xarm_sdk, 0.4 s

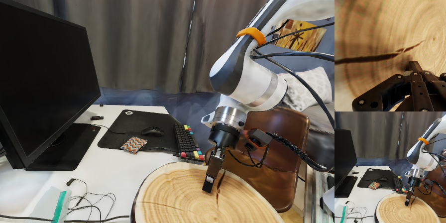R 310 286 87, -17 60 -78, -24 74 62, 0. Camera 214 593 398, 62 -70 -36, -71 -69 12
arm.set_servo_cartesian([310.1, 285.6, 87.4, 141.3, 1.0, -162.9])
arm.set_gripper_position(0)

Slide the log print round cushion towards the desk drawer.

arm.set_servo_cartesian([300.7, 232.8, 83.5, 141.9, -0.2, -162.9])
